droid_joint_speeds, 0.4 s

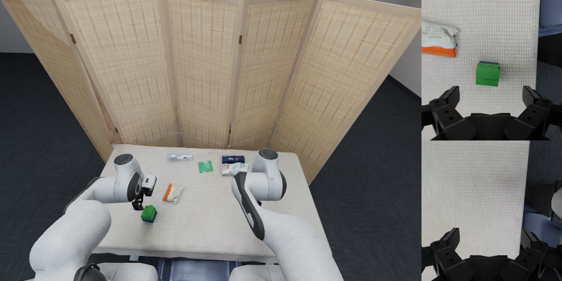R joints 0 -40 -1 -154 -1 112 46, 324 -253 296, -4 0 -100, -100 1 4, 85. L joints 0 -31 5 -158 1 127 53, 352 275 229, 0 -2 -100, -100 7 0, 85. Camera -114 -40 1139, 70 -1 -71, 1 -100 2

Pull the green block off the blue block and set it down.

[0.00, 0.00, 0.00, 0.00, 0.00, 0.00, 0.00, 0.00, 0.01, 0.28, 0.05, -0.05, 0.03, 0.34, 0.13, 0.00]
